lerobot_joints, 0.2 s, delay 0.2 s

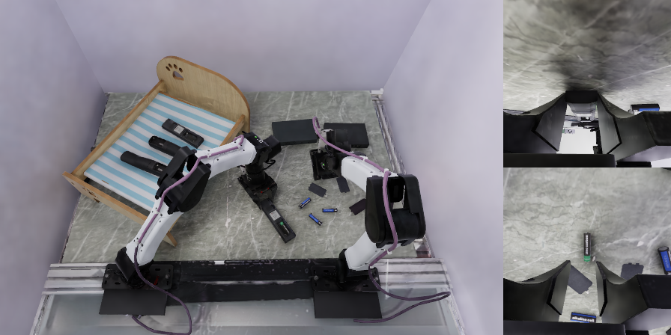R joints 6 94 49 -16 -3 -5, 345 -264 38, 50 10 -86, 20 -98 1, 36. L joints -47 138 110 -65 13 -79, 247 -69 15, -20 -13 -97, 52 -85 1, 41. Camera -168 -15 958, 50 -1 -86, 1 -100 2
{"right_j1.pos": 5.9, "right_j2.pos": 93.6, "right_j3.pos": 49.5, "right_j4.pos": -15.6, "right_j5.pos": -2.6, "right_j6.pos": -5.4, "right_grip.pos": 42, "left_j1.pos": -46.9, "left_j2.pos": 137.8, "left_j3.pos": 109.7, "left_j4.pos": -64.8, "left_j5.pos": 13.2, "left_j6.pos": -78.6, "left_grip.pos": 47}

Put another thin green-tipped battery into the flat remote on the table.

{"right_j1.pos": 5.4, "right_j2.pos": 93.6, "right_j3.pos": 49.4, "right_j4.pos": -13.2, "right_j5.pos": -4.2, "right_j6.pos": -6.5, "right_grip.pos": 42, "left_j1.pos": -46.9, "left_j2.pos": 137.8, "left_j3.pos": 109.7, "left_j4.pos": -64.8, "left_j5.pos": 13.2, "left_j6.pos": -78.6, "left_grip.pos": 0}
